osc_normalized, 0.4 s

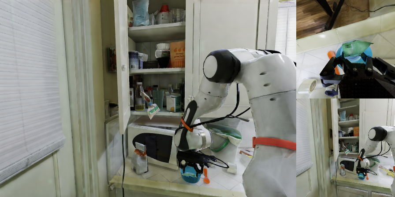R 466 -184 22, 3 -3 -100, 85 52 1, 69. Camera -71 434 560, 85 -52 -10, -53 -85 -1

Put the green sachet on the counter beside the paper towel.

[-0.029, -0.023, 0.393, 0.000, 0.000, 0.000, 0.34]
